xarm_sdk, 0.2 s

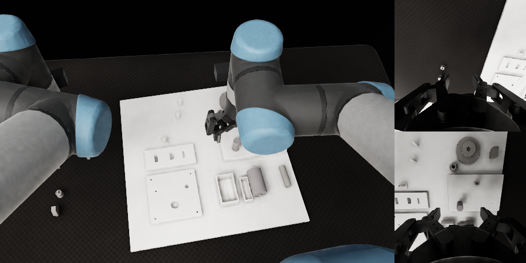R 536 -102 81, 0 0 -100, 15 -99 0, 85. L 473 244 114, -19 -8 -98, 32 -95 2, 51. Camera 153 -8 760, 50 0 -87, -1 -100 0
right.set_servo_cartesian([535.7, -101.6, 81.2, -179.8, -0.1, 8.9])
right.set_gripper_position(850)
left.set_servo_cartesian([473.1, 244.3, 114.1, 179.1, 11.9, 18.2])
left.set_gripper_position(505)

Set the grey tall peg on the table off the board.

right.set_servo_cartesian([534.6, -100.8, 52.5, -179.8, 0.1, 8.9])
left.set_servo_cartesian([473.1, 244.3, 114.1, 179.2, 12.0, 18.1])
left.set_gripper_position(504)
